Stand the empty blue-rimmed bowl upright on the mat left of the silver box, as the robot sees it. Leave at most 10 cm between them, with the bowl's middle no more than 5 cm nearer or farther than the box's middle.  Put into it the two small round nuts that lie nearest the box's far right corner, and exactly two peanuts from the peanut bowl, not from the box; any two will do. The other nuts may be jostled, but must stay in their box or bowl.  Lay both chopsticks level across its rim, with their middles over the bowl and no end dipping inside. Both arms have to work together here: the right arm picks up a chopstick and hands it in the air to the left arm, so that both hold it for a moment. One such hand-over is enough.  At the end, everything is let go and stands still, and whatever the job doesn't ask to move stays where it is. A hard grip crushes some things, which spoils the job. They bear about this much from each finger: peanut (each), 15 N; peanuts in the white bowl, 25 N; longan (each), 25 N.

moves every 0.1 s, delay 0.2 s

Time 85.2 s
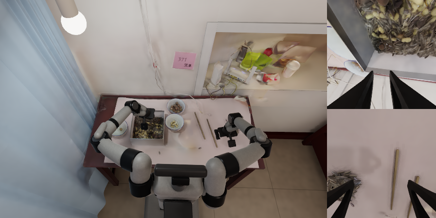C557 R599809391501600500402501482089e605706332 L479790424531591528406525523027e426715344

L501499501
L501499501
L502499500
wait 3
L502507504e504505504
L506524512e513515512
L514545519e524528521
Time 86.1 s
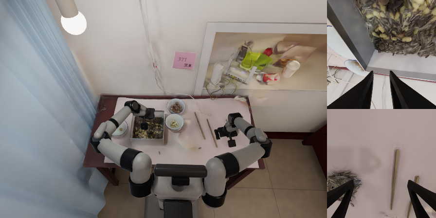C557 R599809391501600500402501482089e605706332 L479790424532590529406526523027e427716344

L523558517e532535523
L528555510e532533520
L522538503e523522512
L512516500e511509505
L503503501
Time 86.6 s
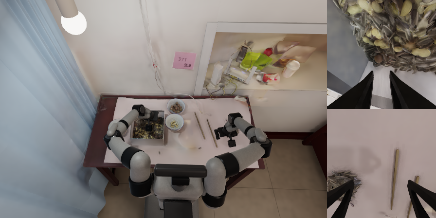C557 R599809391501600500402501482089e605706332 L485811431532590529406526522027e437727352

L499498503
L499498503
L500497502
L500497503
L500498502
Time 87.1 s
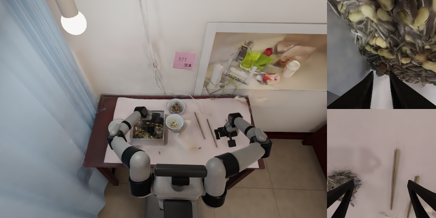C557 R599809391501600500402501482089e605706332 L487815431532590528406527522027e439729353

hold
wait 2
L504508506
L507516511
L511517510
L512518503
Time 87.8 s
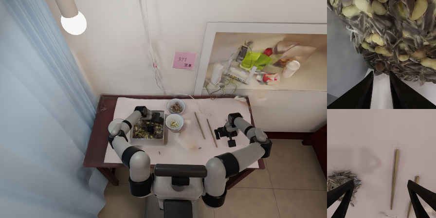C557 R599809391501600500402501482089e605706332 L486816433531591529406525523027e441730354

L508514500
L504510500
L503505500
L501503499
L501502498499500499490
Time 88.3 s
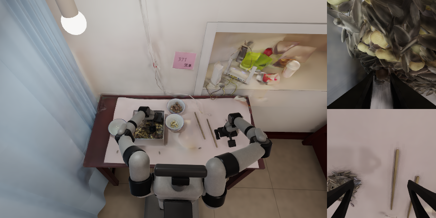C557 R599809391501600500402501482089e605706332 L490821436531590529406525523027e448733356

L500501499499500499490
L500501499499500500494
hold
hold
hold
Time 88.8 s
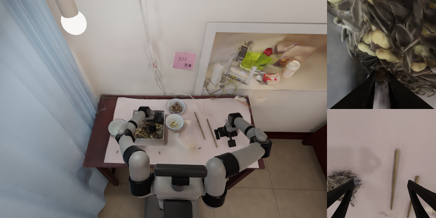C557 R599809391501600500402501482089e605706332 L490821436532590529406526523020e448733356

L499499498
L498497497
L491480492
L485463486
L477453486
L474450490
L476453487
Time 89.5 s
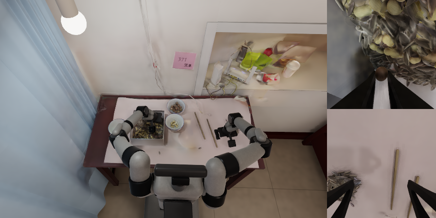C557 R599809391501600500402501482089e605706332 L489813431533590527407528523020e441729353

L478456484
L485473491
L491490498
L499501498
L500503496
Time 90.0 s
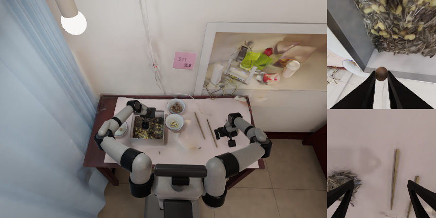C557 R599809391501600500402501482089e605706332 L480793428532590529406526523020e429715347

L500503496
L500503496
L500502498
hold
hold
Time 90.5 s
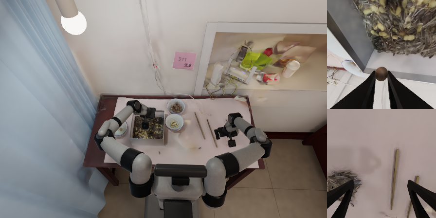C557 R599809391501600500402501482089e605706332 L480793427532590529406526523020e429714346

L484502499498496502500e497498497
L443505497493487507500e493492494
L395504490487476513500e489484489
L362496480483468517500e486478484
L367481471484468515500e487476483
L396475468488473509500e489479485
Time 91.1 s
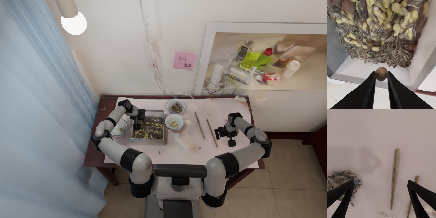C557 R599809391501600500402501482089e605706332 L453797423515597520401515498020e427712344

L436478477494483505500e493485489
L473487492498493502500e497493495
L498495501
L503497504
L501498503
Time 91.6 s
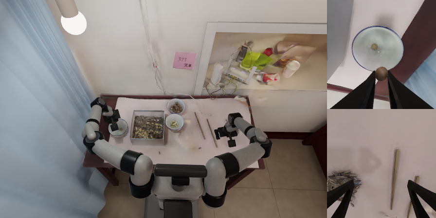C557 R599809391501600500402501482089e605706332 L415790413497600506406499465020e422705338

L500498502
L500498503
L500498502
hold
hold
hold
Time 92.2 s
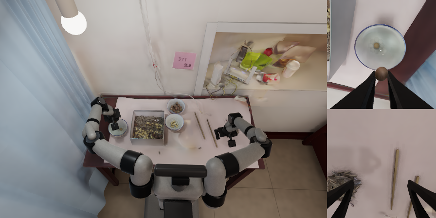C557 R599809391501600500402501482089e605706332 L416789414498600507406500465020e423705339

L501515498498500500500
L503530495496500499500
L506541492494501497500
L507542491494501496500
L507539493495500497500
L508538493495500497500
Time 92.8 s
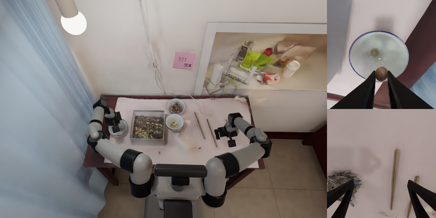C557 R599809391501600500402501482089e605706332 L416799412498600501406499465020e425711342

L507540495497500497500
L506541498
L505536498
L506523498
L505512499
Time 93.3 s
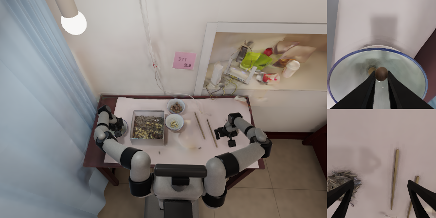C557 R599809391501600500402501482089e605706332 L417817410500600497406499465020e429723347

L502505501500500499508
L501502502500500500508
L503501501500500499506
L502501500
hold
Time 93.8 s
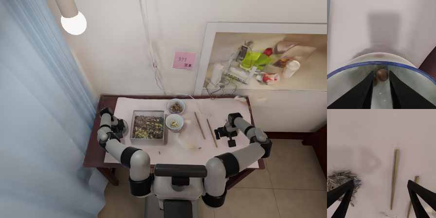C557 R599809391501600500402501482089e605706332 L417822410501600496406499465026e431727349

hold
L502481499
L501461499
L493443504505500503492
L489434510510499505492
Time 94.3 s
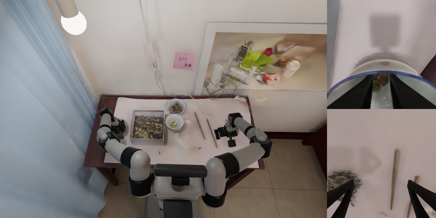C557 R599809391501600500402501482089e605706332 L420820408503600493406501466026e430725347

L490439503509499505495
L490441501508499505500
L492464501505500504500
L493484503503500502500
L497499500
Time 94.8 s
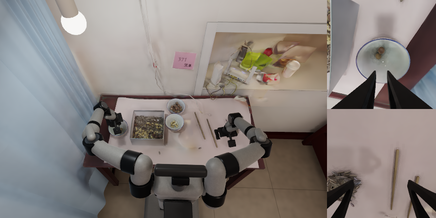C557 R599809391501600500402501482089e605706332 L419793409499600505406501466018e421705337

L498502499
hold
hold
hold
hold
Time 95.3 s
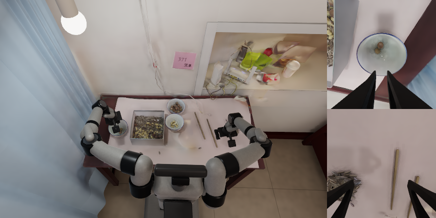C557 R599809391501600500402501482089e605706332 L418791410498600507406501466018e421703336

L505501505501499500500e502501503
L519504520503498501500e506506510
L540507540505496501500e514512521
L564508555506495499500e522518531
L585508559506493497500e530522536
L597508553503489496500e537523537
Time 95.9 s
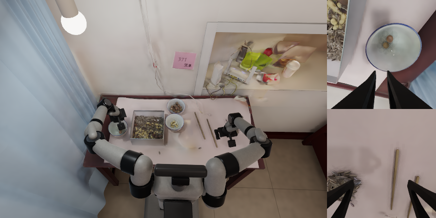C557 R599809391501600500402501482089e605706332 L427793420496599512408501462018e425706340

L607507541498487494500e543523536
L612504527493487493500e548522534
L612501511489488492500e549519528
L604498496486489492500e547515522
L590496487485491493500e541511516
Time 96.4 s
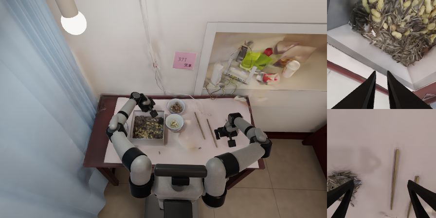C557 R599809391501600500402501482089e605706332 L475795439501599510419507442018e444716356

L569495485487494495500e533508511
L542496488491497497500e520504506
L516498493495499498500e508502502
L501500498
L497500499
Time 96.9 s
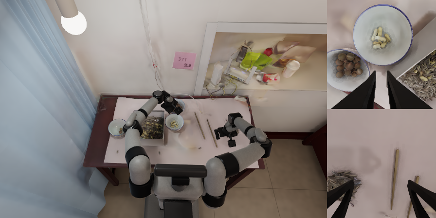C557 R599809391501600500402501482089e605706332 L510794434509599492426501433018e460721362

L498500499
hold
hold
hold
hold
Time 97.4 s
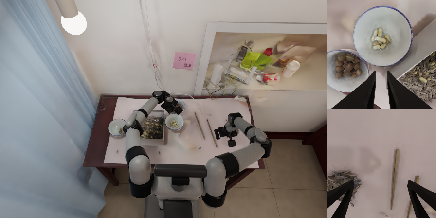C557 R599809391501600500402501482089e605706332 L510794434509599491427501432018e460721362

hold
L501500500500499500500e499500500
L505502501500496499500e499502500
L509504502501493497500e499505499
L515505503501490494500e499507499
L518506504502487493500e499509499
L518509504501484493500e499512498
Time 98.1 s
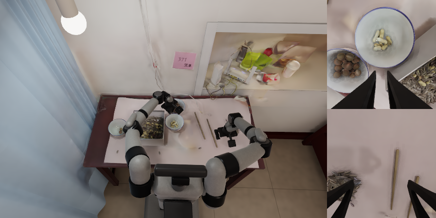C557 R599809391501600500402501482089e605706332 L511795434513599491432502427018e460722362

L519511504501483492500e499514498
L518513503501481492500e500515497
L517512503501479493500e500515497
L514512502500479494500e500515497
L510515499499478496500e500517496
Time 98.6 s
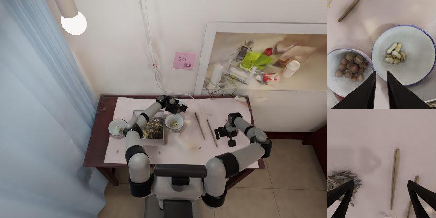C557 R599809391501600500402501482089e605706332 L518799436526597497455509411018e459728361

L507516496498478497500e500517496
L506513494498479497500e500516495
L503512493498479498500e500515495
L500514490498480500500e500514495
L497514488497482502500e500513495
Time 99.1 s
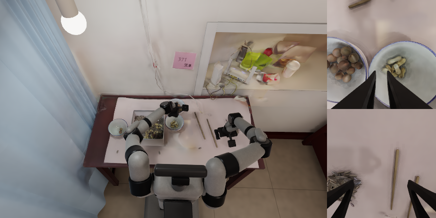C557 R599809391501600500402501482089e605706332 L521807434531595506498507400018e459736359

L496512486497485502500e500512496
L498510487497488502500e500510496
L497508489498490502500e501508497
L497505492499492502500e500506497
L500501495500496501500e500504498
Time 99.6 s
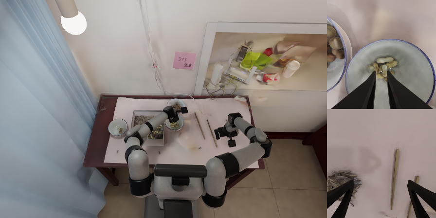C557 R599809391501600500402501482089e605706332 L519814428526596508526501403018e459742357

Le501502499
hold
L500499502
L500499502
L500498502
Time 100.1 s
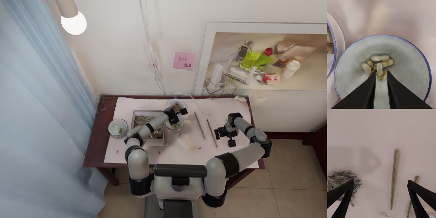C557 R599809391501600500402501482089e605706332 L519815425525597508531500405018e459743357

L500498502
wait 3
L500505502
L501510504
L501512502
L504510499
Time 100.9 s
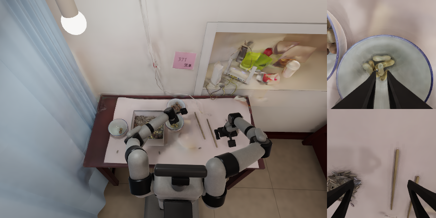C557 R599809391501600500402501482089e605706332 L518815426524597509531501405018e459743357

L504508500
L503508501
L503508501
L504508500
L503505500
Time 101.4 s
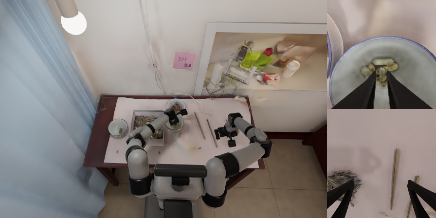C557 R599809391501600500402501482089e605706332 L519819427524597509532501405018e461745356

L502503500
L501501500500501500491
L501501500500501500490
L501501499500501500495
hold
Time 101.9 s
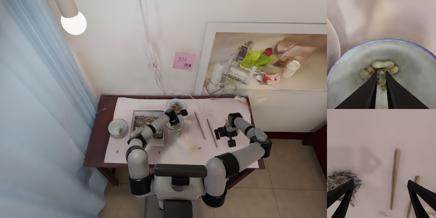C557 R599809391501600500402501482089e605706332 L519821427524597509531501405012e462746356

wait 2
L500498499
L499496499
L496485498
L493475496
L493463499
L495458500
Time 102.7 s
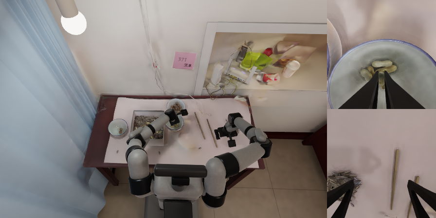C557 R599809391501600500402501482089e605706332 L519818426524597509530501405009e461744357

L499457500
L500457499
L498458499
L499457499
L499474499
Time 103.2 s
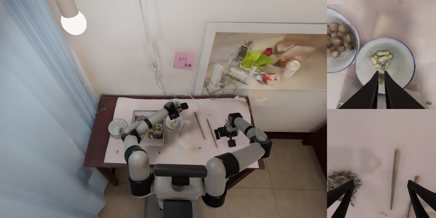C557 R599809391501600500402501482089e605706332 L518798427524597509531501405009e456736359

L499490499
L499501496
L499503496
L500503496
L500502496
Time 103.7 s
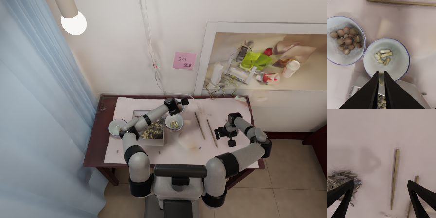C557 R599809391501600500402501482089e605706332 L518788428524597511530503405009e454730360

L500502497
L500501498
hold
hold
hold
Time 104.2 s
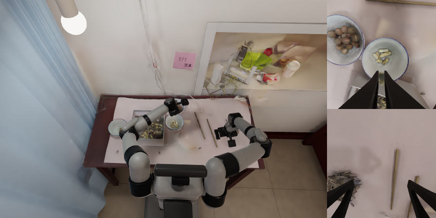C557 R599809391501600500402501482089e605706332 L518789427524597509531502405009e454730360

hold
L498500501e500500500
L496501504501501500500e498499500
L492501510503502501500e496499499
L487501515506503502500e494498498
L482501519508504503500e492497497
L476501523509505504500e490496497
L472500526510507504500e489495496
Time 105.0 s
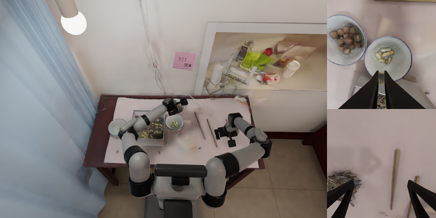C557 R599809391501600500402501482089e605706332 L516789429524596511527504404009e453729359

L469499527511508505500e487495495
L466498527512509506500e486494495
L464497527512510507500e486492494
L461497526511511507500e485491494
L458496523511512508500e484491493
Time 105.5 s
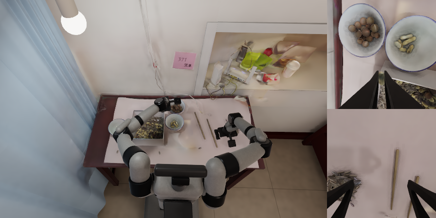C557 R599809391501600500402501482089e605706332 L504791440521595523511521403009e446728357

L456496520511513509500e483490491
L454497516510514509500e483490491
L453497511508515510500e483489490
L451498506507515511500e483489490
L452498502505516511500e484488489
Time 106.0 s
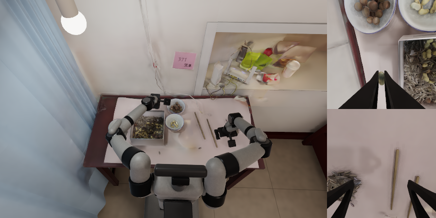C557 R599809391501600500402501482089e605706332 L485791449517593533484535408009e438724353

L451499497504516510500e484488489
L450500492502516510500e484487488
L449500487500516510500e485487488
L450500482499515510500e486487488
L451500479498515509500e487487487
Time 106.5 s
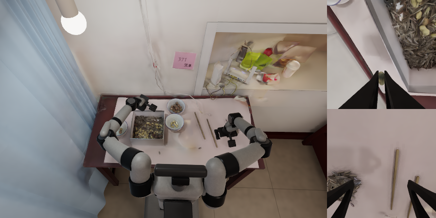C557 R599809391501600500402501482089e605706332 L462793446511594532451534419009e430719348

L452500475496514508500e488488488
L453500473495513508500e489489488
L455498472494512507500e490489488
L458497471494511506500e491489489
L461495471494509505500e492489489
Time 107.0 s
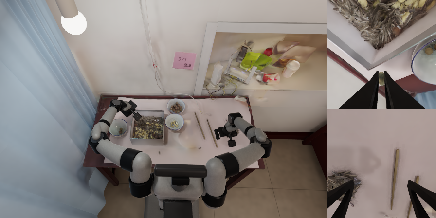C557 R599809391501600500402501482089e605706332 L439795433504597522428518433009e424714342

L465493473495508504500e493489490
L469495474494507504500e494491492
L474496477495506503500e496493493
L480495482496504503500e497494494
L485495488497503502500e497495496
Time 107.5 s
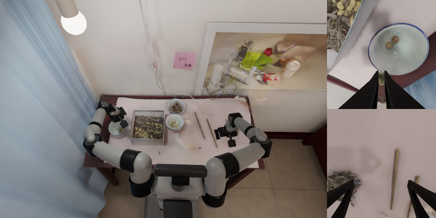C557 R599809391501600500402501482089e605706332 L422795418499600510417504444009e420710338

L491496494e499497498
L495497499e500498499
L497496501
L498496502
L498496502
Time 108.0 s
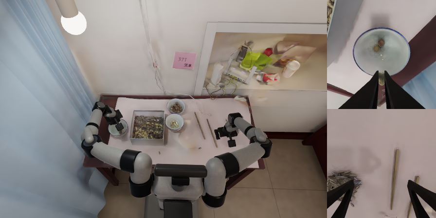C557 R599809391501600500402501482089e605706332 L417795413497600505416500446009e419708336

L499496502
L499497502
L499497502
L500498501
hold
hold
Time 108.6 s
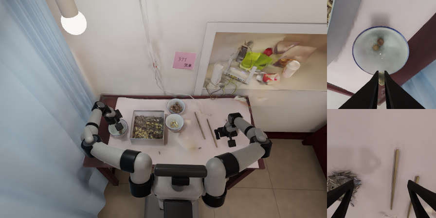C557 R599809391501600500402501482089e605706332 L416794413496600506415500447009e419708336

hold
hold
L496514496497500502500
L492528492493500505500
L496525492493500504500
L500529490492500504500
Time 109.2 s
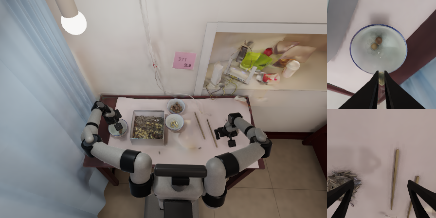C557 R599809391501600500402501482089e605706332 L414795413494600505416497446009e420709337

L494532490492500506500
L495524493494500504500
L501530493496501501500
L502533499
L504534499
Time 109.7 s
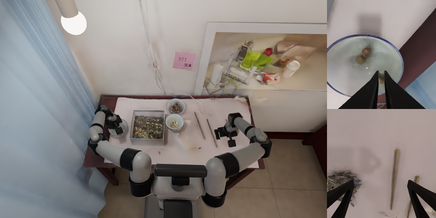C557 R599809391501600500402501482089e605706332 L411808410486599494417485447009e423717342

L506526496
L504515499
L501506501500499500509
L502502501500500499509
L502502499500500500506
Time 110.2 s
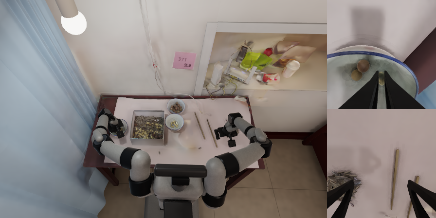C557 R599809391501600500402501482089e605706332 L411819409486599493416484447011e426724344

L503502500
L502502499
L500501499
L501481499
L501461500
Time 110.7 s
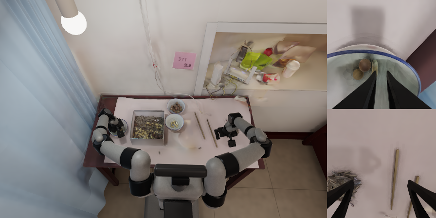C557 R599809391501600500402501482089e605706332 L412819410486599494416485447017e425722344

L496446503504500498500
L493442506509500496500
L493448501510500495500
L496451499509500494500
L497471499505499496500
